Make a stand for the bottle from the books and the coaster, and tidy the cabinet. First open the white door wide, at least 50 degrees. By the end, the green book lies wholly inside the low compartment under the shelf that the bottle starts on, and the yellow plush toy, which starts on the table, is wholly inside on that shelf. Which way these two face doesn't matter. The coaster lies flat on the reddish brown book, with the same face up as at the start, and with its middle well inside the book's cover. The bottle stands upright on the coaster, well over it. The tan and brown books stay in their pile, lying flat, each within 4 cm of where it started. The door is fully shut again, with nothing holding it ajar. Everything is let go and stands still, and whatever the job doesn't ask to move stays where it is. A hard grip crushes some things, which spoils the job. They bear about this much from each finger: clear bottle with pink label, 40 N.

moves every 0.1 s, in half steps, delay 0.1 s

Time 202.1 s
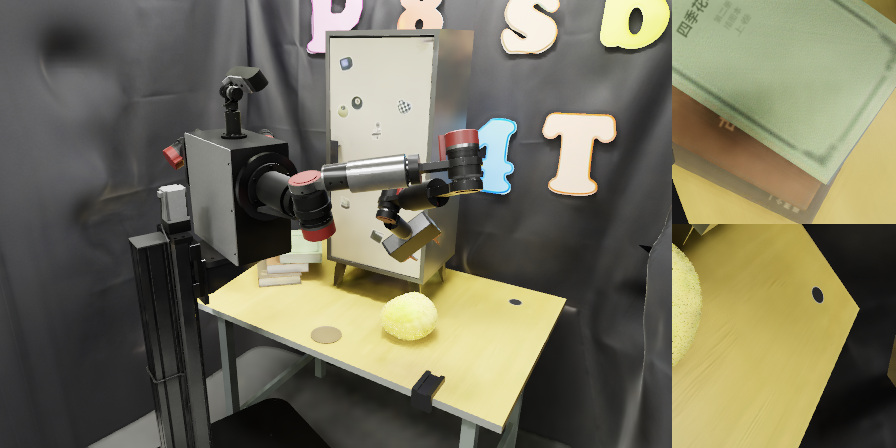C520 R563642589543553573575434504070e563568485 L454656716526594520561500421070e409648690

R372470710538470504500e522596669
R342458703543474512500e500616668
R327444684547480522500e475628657
R326428658549486532500e449632642
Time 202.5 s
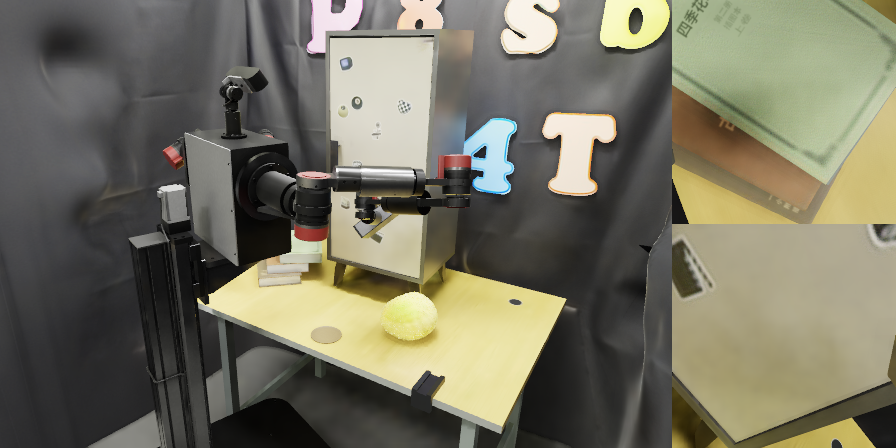C520 R537635627527532591578437499070e565586514 L454656716526594520561500421070e409648690

R340414631548492538500e428630625
R363406604544500542500e413620608
R392406579538504546500e404606590
R423414559532508546500e403588570
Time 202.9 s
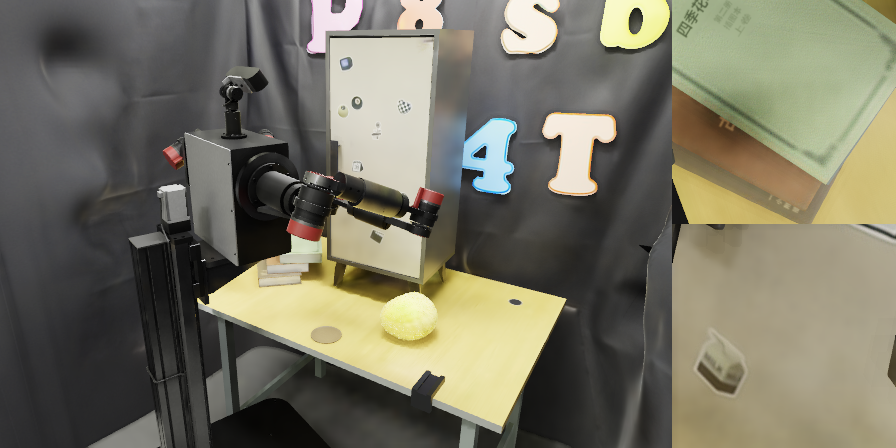C520 R507616654519506598592464485070e550611539 L454656716526594520561500421070e409648690

R452428542526512541500e407570556
R469444529520510535500e420552540
R483460519515508525500e441536527
R494478510507506514500e463520516
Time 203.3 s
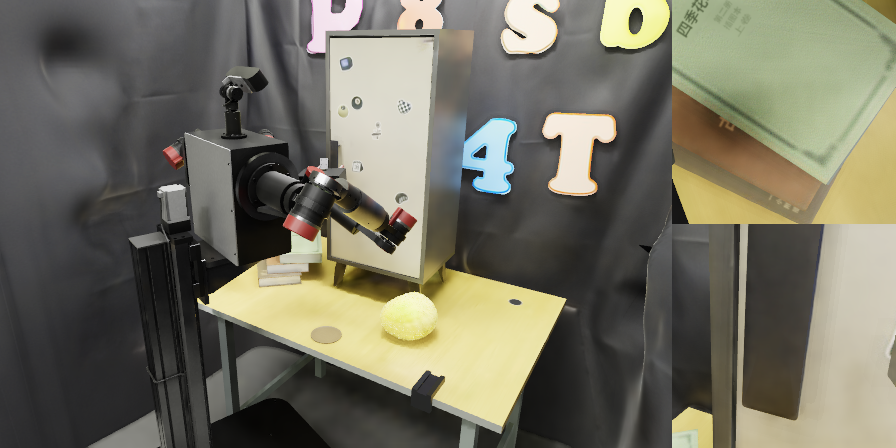C520 R497601662527493596596496473070e533625550 L454656716526594520561500421070e409648690

R498492504502502506500e486506507
hold
hold
hold
